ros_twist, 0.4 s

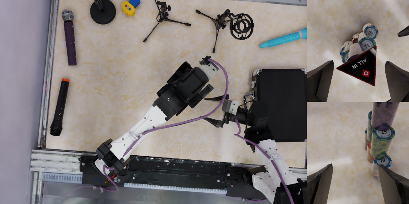R 265 -82 145, 17 97 -16, 98 -18 -3, 66. L 335 3 222, 39 -33 -86, -65 -76 1, 78. Camera 217 116 1281, 5 0 -100, 7 -100 0

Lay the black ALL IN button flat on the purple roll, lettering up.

right_twist: {linear: {x: 0.000, y: 0.000, z: 0.000}, angular: {x: 0.00, y: 0.00, z: 0.00}}
right_gripper: {position: 0.066}
left_twist: {linear: {x: -0.048, y: 0.185, z: 0.102}, angular: {x: 0.01, y: 0.01, z: -0.08}}
left_gripper: {position: 0.078}
